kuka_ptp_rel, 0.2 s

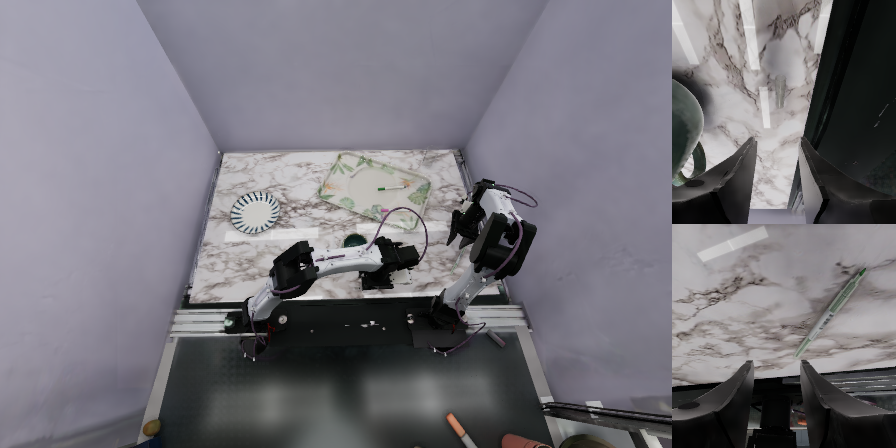R joints -23 103 74 -64 -3 -5, 255 -404 73, -4 8 -100, -31 -95 -6, 38. L joints -78 123 102 -68 0 12, 112 -61 70, 1 0 -100, -100 -5 -1, 37. Camera -160 42 959, 49 -1 -87, -2 -100 0

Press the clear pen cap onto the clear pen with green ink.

R: PTP_REL {A1 -2.85, A2 0.20, A3 -0.45, A4 -0.56, A5 0.97, A6 3.63}
R: GRIP(38.0)
L: GRIP(38.1)
